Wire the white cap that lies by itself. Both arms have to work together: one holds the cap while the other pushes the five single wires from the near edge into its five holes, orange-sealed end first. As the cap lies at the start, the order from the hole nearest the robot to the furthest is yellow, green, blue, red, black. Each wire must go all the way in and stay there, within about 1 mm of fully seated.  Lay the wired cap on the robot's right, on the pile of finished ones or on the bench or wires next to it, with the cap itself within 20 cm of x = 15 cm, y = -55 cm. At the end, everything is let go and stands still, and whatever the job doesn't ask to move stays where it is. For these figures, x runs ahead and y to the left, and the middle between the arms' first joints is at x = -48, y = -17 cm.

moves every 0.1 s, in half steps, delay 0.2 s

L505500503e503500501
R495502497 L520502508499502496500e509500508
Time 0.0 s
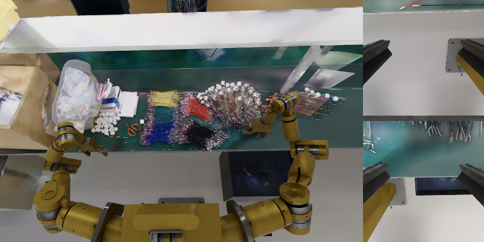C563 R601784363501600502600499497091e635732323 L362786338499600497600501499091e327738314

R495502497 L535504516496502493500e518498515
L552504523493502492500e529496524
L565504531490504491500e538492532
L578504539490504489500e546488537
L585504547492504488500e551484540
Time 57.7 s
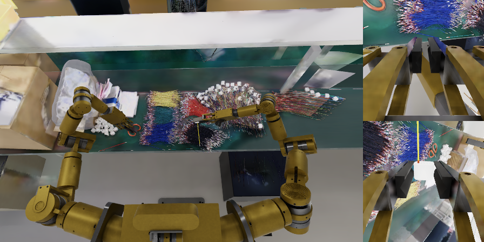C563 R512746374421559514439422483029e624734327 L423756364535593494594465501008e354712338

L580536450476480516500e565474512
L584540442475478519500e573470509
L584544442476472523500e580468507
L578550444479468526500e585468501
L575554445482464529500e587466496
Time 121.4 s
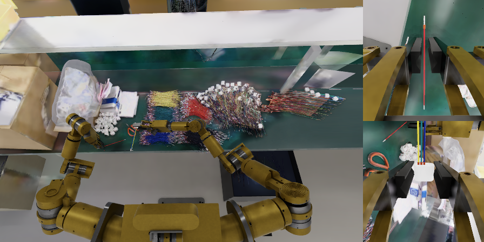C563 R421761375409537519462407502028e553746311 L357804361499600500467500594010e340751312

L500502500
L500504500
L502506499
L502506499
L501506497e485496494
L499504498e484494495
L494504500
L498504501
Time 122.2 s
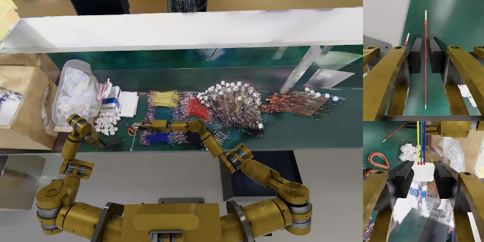C563 R421761375409537519462407502028e553746311 L358806361500600500468500595010e339751312

L499506498
L499506498
L500506500
L500504500
L500500500
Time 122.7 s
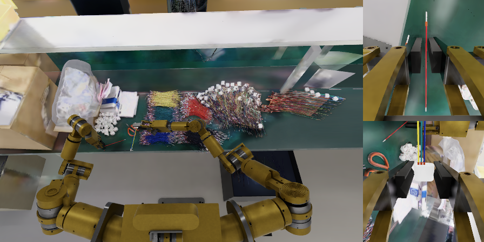C563 R421761375409537519462407502028e553746311 L358807360500600500468500595010e338751311

hold
L500500500
L499498498
hold
L500500500
L500502500
hold
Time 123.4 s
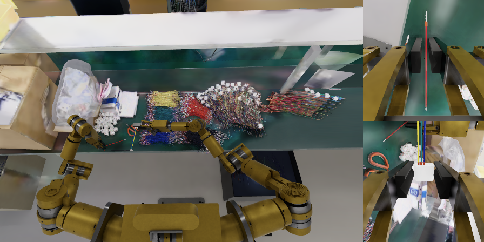C563 R421761375409537519462407502028e553746311 L358807360500600500468500595010e338751311

hold
hold
hold
L500502500500500500495
L500502500500500500495
L502500499500500500495
L500498500
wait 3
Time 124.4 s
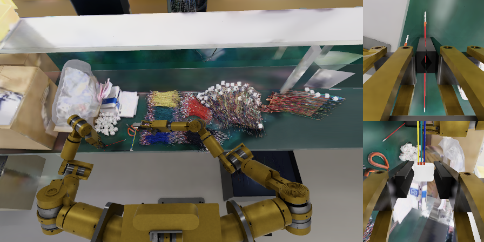C563 R421761375409537519462407502028e553746311 L358807361500600500468500595001e338751311

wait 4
L500464500
L500430500
L503450508
L503484508
hold
hold
L504496501500504500500e501498502
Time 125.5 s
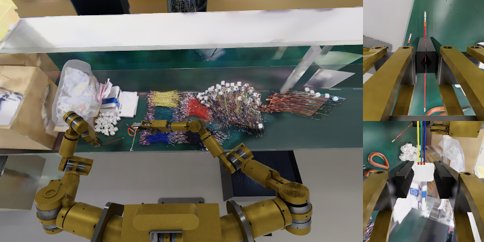C563 R421761375409537519462407502028e553746311 L357798361499600500467499595001e339748315

L517490507501514497500e503494508
L535482516504528492500e504488513
L551474521507540489500e506482517
L565464523509550489500e508476523
L575456523511560488500e510470528
L585448522513568487500e513466532
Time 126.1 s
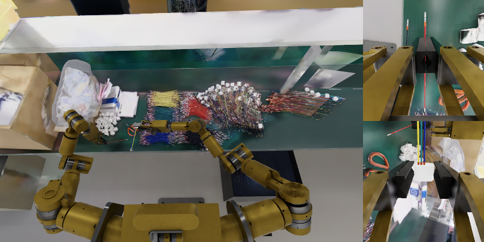C563 R421761375409537519462407502028e553746311 L366794363505600502491499600001e340745318

L590442516513572487500e513460532
L590438512515576487500e511458532
L589434506516578486500e510456530
L587432496519576487500e510456528
L583434489519574487500e511456526
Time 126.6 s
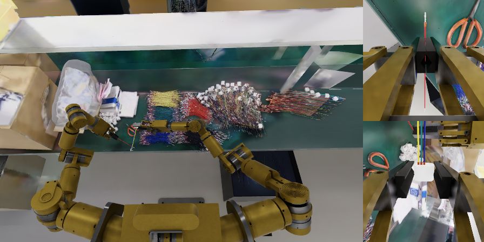C563 R421761375409537519462407502028e553746311 L389781366520598504556485582001e343736325

L575436483520572489500e510456524
L567440480518566490500e510456522
L558446478516558490500e508460518
L547454478515550493500e507464515
L537462479511540494500e506470513
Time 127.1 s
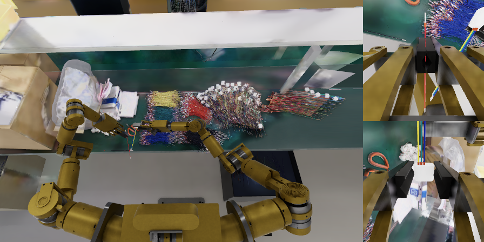C563 R421761375409537519462407502028e553746311 L409765362533594501591468526001e345725331

L527472485509530495500e503478509
L515484493506516498500e501486504
L504494499e501494502
hold
hold
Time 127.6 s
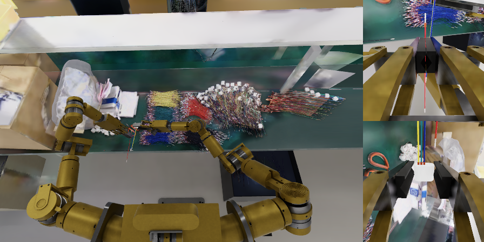C563 R421761375409537519462407502028e553746311 L416758358537593498593463497001e346719334

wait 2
L504502501
L509504501
L511504501
L511504501
L509504501
L508504499
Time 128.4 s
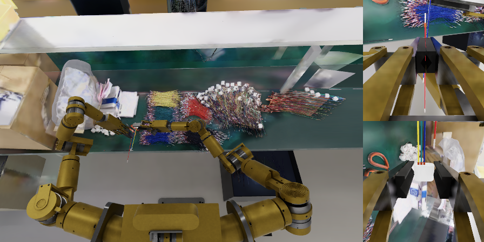C563 R421761375409537519462407502028e553746311 L418758358537593498593463496000e347719334

L506504500
L506504500
L504504501
L501502504
L499500504
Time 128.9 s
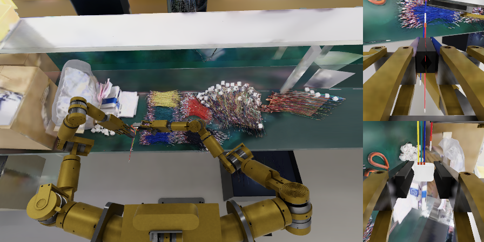C563 R421761375409537519462407502028e553746311 L420759358537593498593463496000e348719334

L501500504
L501500504
L499500504
L500500506
L500500506
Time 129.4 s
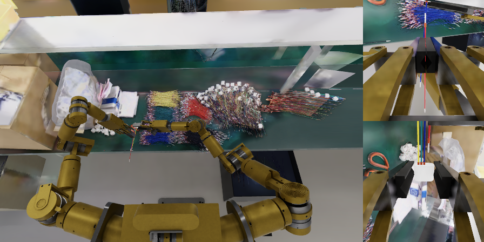C563 R421761375409537519462407502028e553746311 L420760359537593498593463497000e349719334

L499500504
L501500504
L501500504
L499500504
L499500504
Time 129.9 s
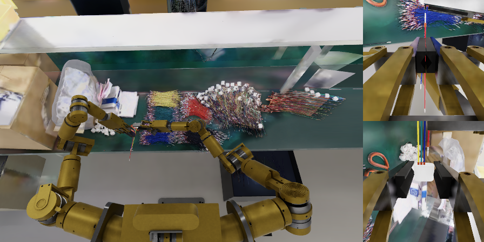C563 R421761375409537519462407502028e553746311 L420760360537593498593463497000e349719335

hold
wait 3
L503500501
L504500501
L504500501
L504500501
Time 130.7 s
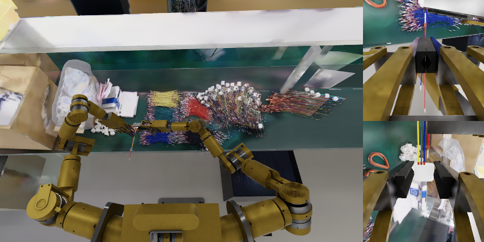C563 R421761375409537519462407502028e553746311 L420760361537593498593463497000e349719335

L504500501
L503500503
L501500504
L499500504
L499500504
